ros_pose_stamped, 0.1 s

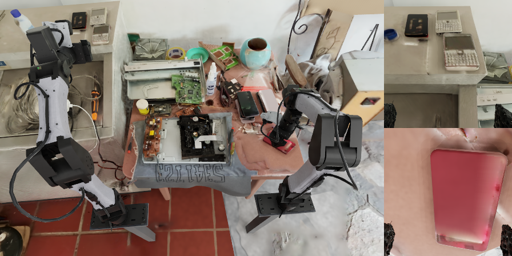R 247 -343 60, -7 1 -100, 73 -68 -6, 87. L 494 394 381, 93 -1 -36, 0 -100 1, 81. Camera -189 33 895, 53 -2 -85, -7 -100 -2
right_pose: {position: {x: 0.2467, y: -0.3428, z: 0.0597}, orientation: {x: -0.917, y: -0.398, z: 0.027, w: 0.020}}
right_gripper: {position: 0.0872}
left_pose: {position: {x: 0.4943, y: 0.3943, z: 0.3811}, orientation: {x: 0.826, y: 0.000, z: 0.564, w: 0.004}}
left_gripper: {position: 0.0805}

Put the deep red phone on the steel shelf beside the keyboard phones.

right_pose: {position: {x: 0.2573, y: -0.3494, z: 0.0330}, orientation: {x: -0.915, y: -0.403, z: 0.004, w: 0.005}}
right_gripper: {position: 0.0878}
left_pose: {position: {x: 0.4943, y: 0.3941, z: 0.3813}, orientation: {x: 0.826, y: 0.000, z: 0.564, w: 0.003}}
left_gripper: {position: 0.0809}
